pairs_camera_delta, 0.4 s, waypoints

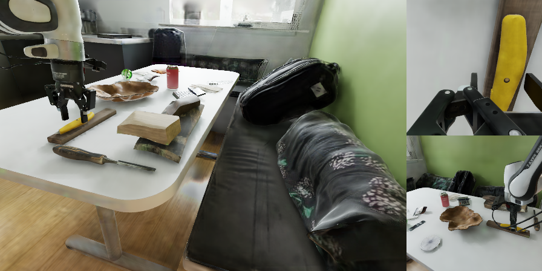R -395 -51 609, -10 93 36, 99 14 -8, 60. Camera 302, 6 -88 -47

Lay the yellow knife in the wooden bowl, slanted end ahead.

position x=+9 y=+3 z=+5 rotation rx=+0.4 ry=-0.7 rz=-2.0 grip=-40
